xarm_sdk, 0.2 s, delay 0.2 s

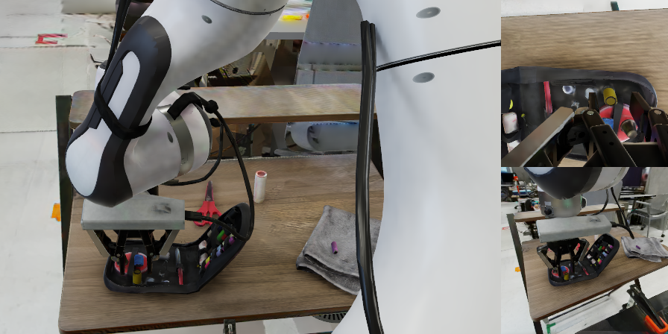R 485 283 42, -1 1 -100, -1 100 1, 37. Camera -254 204 704, 83 -10 -54, -9 -99 5
arm.set_servo_cartesian([485.3, 282.7, 42.1, 179.7, -0.4, -179.4])
arm.set_gripper_position(360)

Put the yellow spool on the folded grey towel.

arm.set_servo_cartesian([486.6, 281.1, 28.9, 180.3, 0.1, -180.3])
arm.set_gripper_position(353)
